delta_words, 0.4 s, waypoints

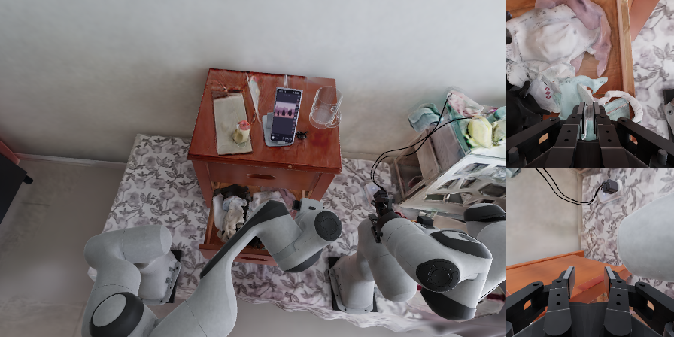R 384 795 292, 7 75 66, -7 67 -74, 35. L 151 933 264, -10 97 22, 97 14 -19, 9. Camera 1133, 2 88 48, 100 -2 0

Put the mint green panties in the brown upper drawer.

R right 0 tipaway 0 open 1 L right 4 down 6 away 21 cw 1 close 9
